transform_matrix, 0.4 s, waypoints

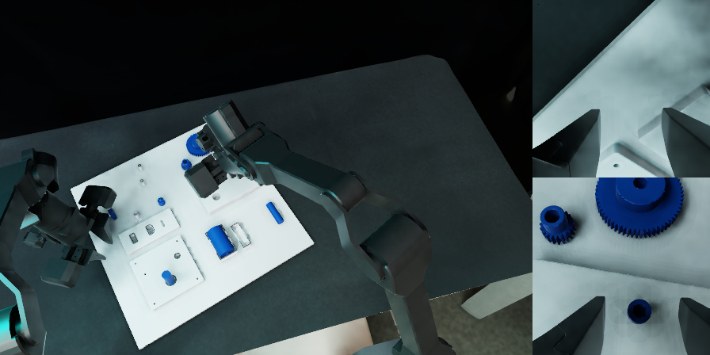R 485 -1 59, 55 28 -79, 46 -89 0, 34. L 352 255 43, -12 -23 -96, 89 -45 0, 28. Camera 20 -1 807, 47 -10 -88, -23 -97 -2
right matrix: 0.701 0.457 0.547 0.485 0.362 -0.889 0.279 -0.001 0.614 0.003 -0.789 0.059; gripper: 0.034
left matrix: 0.437 0.891 -0.121 0.352 0.860 -0.454 -0.235 0.255 -0.264 -0.001 -0.964 0.043; gripper: 0.028

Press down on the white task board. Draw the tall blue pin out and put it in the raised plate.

right matrix: 0.672 0.615 0.413 0.407 0.528 -0.788 0.315 0.068 0.519 0.006 -0.855 0.066
left matrix: 0.438 0.891 -0.121 0.352 0.859 -0.454 -0.235 0.255 -0.264 -0.001 -0.964 0.042
